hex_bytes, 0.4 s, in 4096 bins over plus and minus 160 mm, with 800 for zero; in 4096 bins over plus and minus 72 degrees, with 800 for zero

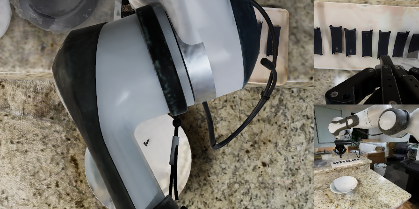R 10 614 206, 3 99 12, -100 3 4, 2. Camera 803, -1 99 12, 100 1 0

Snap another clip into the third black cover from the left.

80B8018987FC7F67F7FE1
